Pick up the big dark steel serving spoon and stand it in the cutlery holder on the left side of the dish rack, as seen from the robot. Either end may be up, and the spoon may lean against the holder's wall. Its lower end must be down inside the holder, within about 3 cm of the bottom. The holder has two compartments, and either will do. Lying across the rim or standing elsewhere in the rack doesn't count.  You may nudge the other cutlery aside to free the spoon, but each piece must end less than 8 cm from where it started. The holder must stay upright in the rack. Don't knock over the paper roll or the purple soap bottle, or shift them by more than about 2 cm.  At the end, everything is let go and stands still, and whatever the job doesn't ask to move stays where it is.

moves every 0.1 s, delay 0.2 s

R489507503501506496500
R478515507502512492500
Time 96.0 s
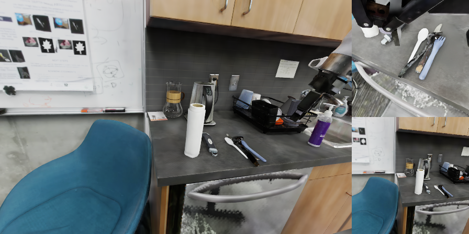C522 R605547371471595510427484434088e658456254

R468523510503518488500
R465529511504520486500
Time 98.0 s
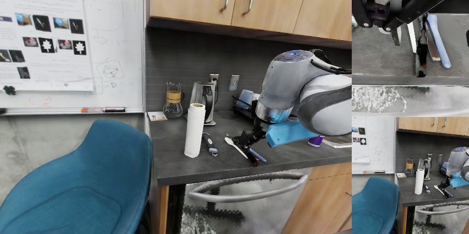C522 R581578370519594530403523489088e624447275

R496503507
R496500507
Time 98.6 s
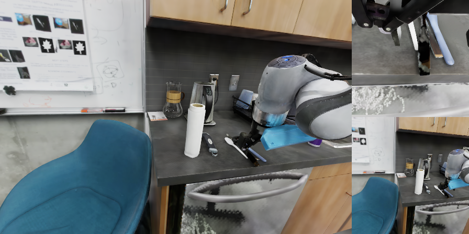C522 R581580370521593530403524492088e622447278

R498499504
hold
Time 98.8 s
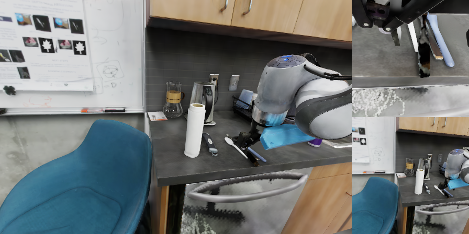C522 R580579371521593531403524493088e622447278

hold
hold
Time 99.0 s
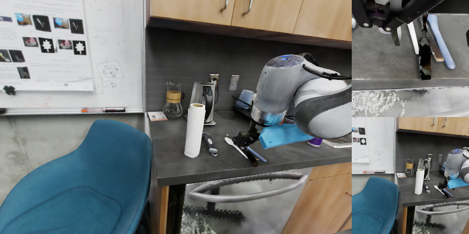C522 R580579372521593531403524493088e622447279

hold
hold
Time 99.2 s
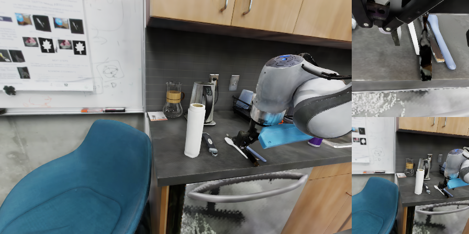C522 R580579372521593531403524493088e622447279

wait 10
R501502500500500500460
R500505501499500501460
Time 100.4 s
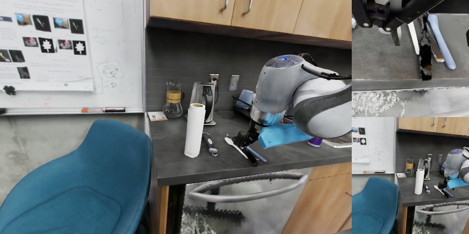C522 R580579372521593530403524493087e622447279

R500506502499500501460
R500509502499500502461
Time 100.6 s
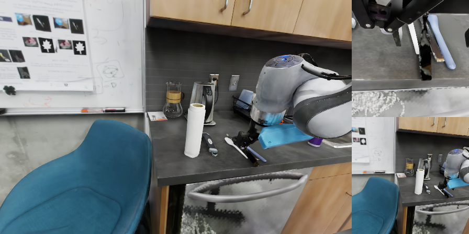C522 R580579372521593531403524493076e622447279

R500512503498500502470
R498512503498500503479
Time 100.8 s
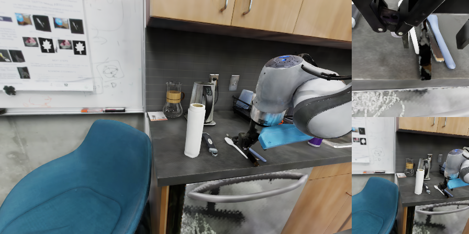C522 R581580372521593530403525493058e622447280

R497513504498500503489
R495513505498500504500
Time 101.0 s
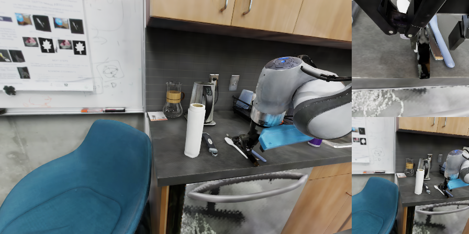C522 R582581372522593529403525493039e622447281

R495512505498500504500
R495512504499500504500
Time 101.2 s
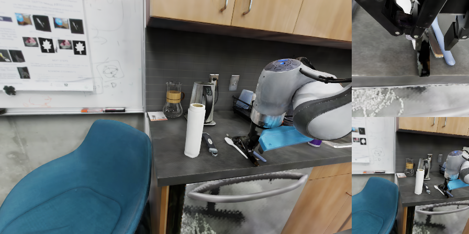C522 R582582372522593529403525493036e622447282

R495512504499500504500
R495512504499500504500
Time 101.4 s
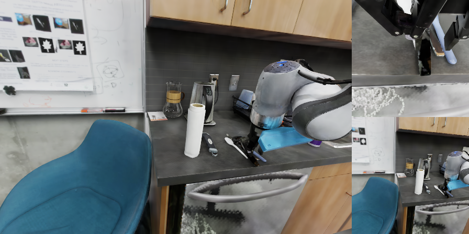C522 R582584372521594528403524493037e621447284

R495512504499500504500
R496513504500500503500
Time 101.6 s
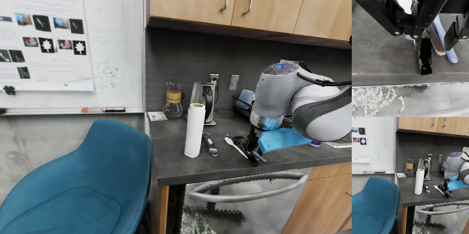C522 R582585372521594528403524493037e621447285

R496512503500500503500
R495512502500500503500
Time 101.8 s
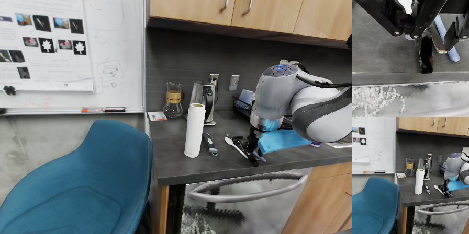C522 R582586373521594528403524493037e621447287

R495513502499500504500
R494511502499499504500
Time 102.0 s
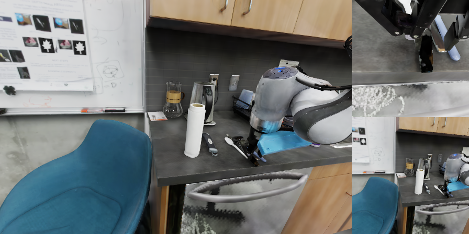C522 R583587373521594528403524493037e621447288

R495512502499499504500
R495512502500499503500
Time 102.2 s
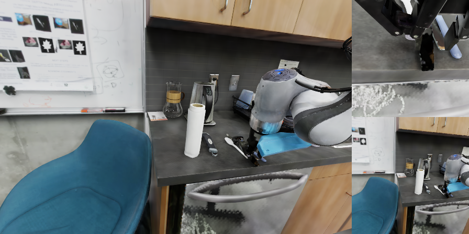C522 R583589373521594528403524493037e621447290

R495512501500500503500
R495513501499500503500
